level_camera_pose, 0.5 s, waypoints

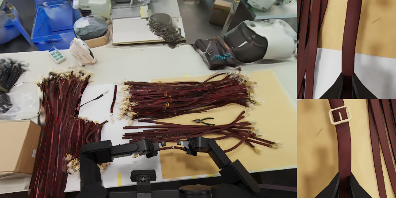R 216 1175 286, -34 94 4, 17 2 99, 14. L 18 1175 278, 34 94 8, 22 0 -97, 12. Camera 1245, -2 87 49, 100 2 0
R554794322466594504517502599014 L505794320534594508522500403012

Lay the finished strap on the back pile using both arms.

R555793322467594506518500598000 L505792319537593508522500402000
